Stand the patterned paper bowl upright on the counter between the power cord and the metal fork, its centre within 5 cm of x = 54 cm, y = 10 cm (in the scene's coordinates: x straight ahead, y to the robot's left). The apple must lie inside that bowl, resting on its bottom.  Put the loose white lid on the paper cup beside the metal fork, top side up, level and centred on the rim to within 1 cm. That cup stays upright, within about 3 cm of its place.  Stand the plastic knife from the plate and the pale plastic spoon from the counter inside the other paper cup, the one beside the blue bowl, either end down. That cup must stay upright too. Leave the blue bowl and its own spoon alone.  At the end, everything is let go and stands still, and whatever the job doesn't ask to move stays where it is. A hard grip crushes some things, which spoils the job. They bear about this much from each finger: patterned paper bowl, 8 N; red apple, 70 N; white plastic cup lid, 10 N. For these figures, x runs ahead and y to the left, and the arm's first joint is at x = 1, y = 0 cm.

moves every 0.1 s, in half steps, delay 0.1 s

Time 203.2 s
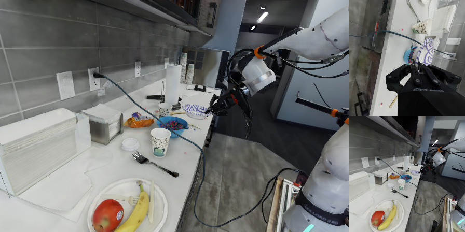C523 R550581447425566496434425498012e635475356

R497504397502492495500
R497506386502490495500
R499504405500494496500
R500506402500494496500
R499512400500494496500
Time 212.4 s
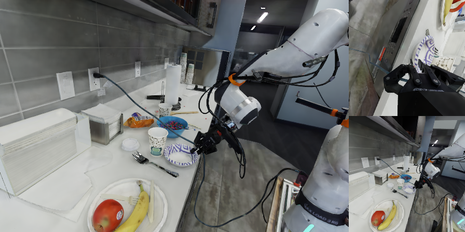C523 R536614409434574486427433486025e621477360

R539440490499502507500
R526466480499500507500
R519486479
R516494482
R514494483
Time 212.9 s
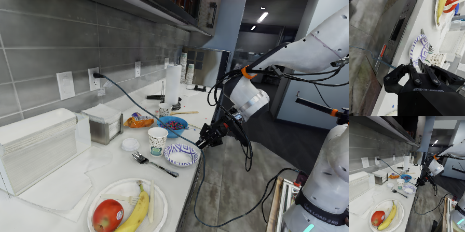C523 R540606411433574489428432486025e631475354

R510492487
R507490491
R503490497
R502494499
hold
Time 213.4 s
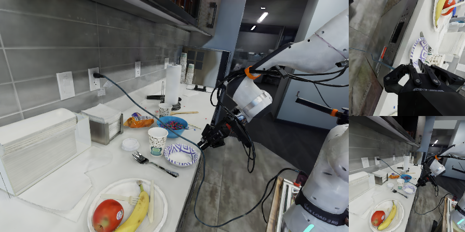C523 R541605409432572487429431487025e633475352

hold
R498504501
R499504503
R499504503
R499504503
R499504503
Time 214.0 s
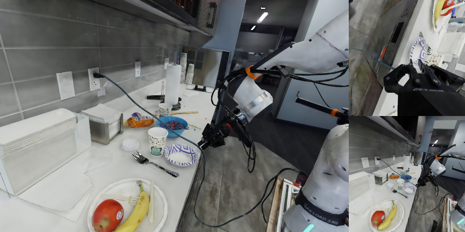C523 R542604409432572487429431486025e633475352

R499504503
R499504503
R498504501
R498504501
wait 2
R497500503
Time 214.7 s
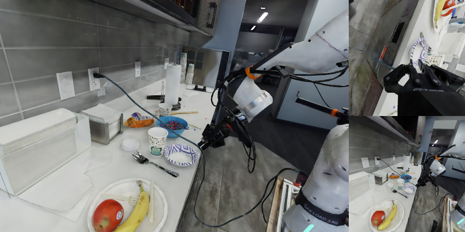C523 R542605409432572487429431486025e633475352

R497498503
R497498503
R478486483498498494540
R463474464495496489540
R445462443495494483540
R437454429494492481540
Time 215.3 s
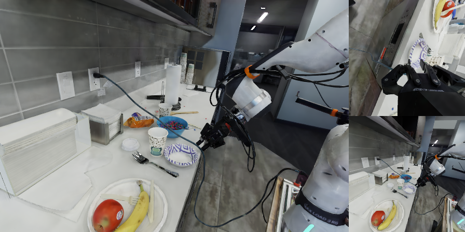C523 R540604407434574485428432485043e633475352

R436448425496494480540
R457458449499498483531
R460460452500500485522
R458462448500498485513
R450458439499496483500
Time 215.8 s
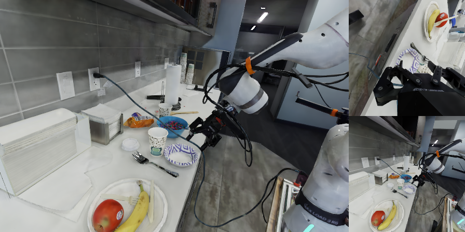C523 R529597395443579477422440483086e634475348

R455462445500496485500
R450464439501492487500
R448466433504488490500
R442466425506486489500
R451472436505488491500
